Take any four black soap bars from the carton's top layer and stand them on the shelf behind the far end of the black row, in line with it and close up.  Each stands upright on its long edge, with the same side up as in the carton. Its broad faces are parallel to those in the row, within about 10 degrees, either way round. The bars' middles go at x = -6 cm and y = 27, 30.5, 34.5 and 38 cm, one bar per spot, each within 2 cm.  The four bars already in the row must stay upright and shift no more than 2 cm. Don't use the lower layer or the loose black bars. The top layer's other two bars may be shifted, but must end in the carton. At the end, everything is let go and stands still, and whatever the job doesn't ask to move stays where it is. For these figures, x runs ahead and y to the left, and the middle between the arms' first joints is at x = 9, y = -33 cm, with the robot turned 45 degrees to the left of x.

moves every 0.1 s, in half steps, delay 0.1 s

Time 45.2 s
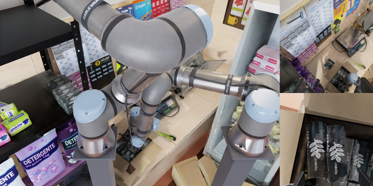C540 R490822486490598482413500548087 L444587494502588547600498501087

R500526491
R500524491
R498520490
R498518490
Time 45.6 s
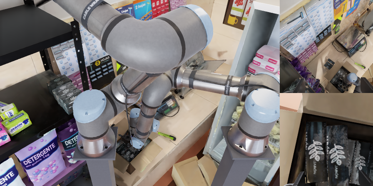C540 R489825485490598482413500548087 L444587494502588547600498501087

R498516490
R498514490
R498514490
R498512490
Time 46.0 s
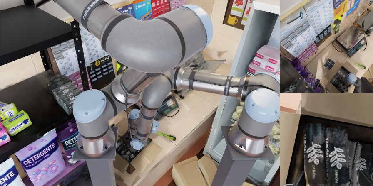C540 R489826484490598482413500548087 L444587494502588547600498501087

R500512491
R499510493
R499510493
R499510493
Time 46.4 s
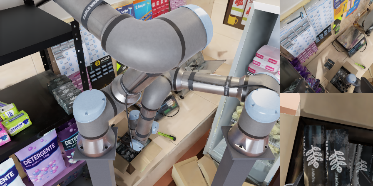C540 R488827483490598482413500548087 L444587494502588547600498501087

R499510493
R499510493
R499508493
R499508493
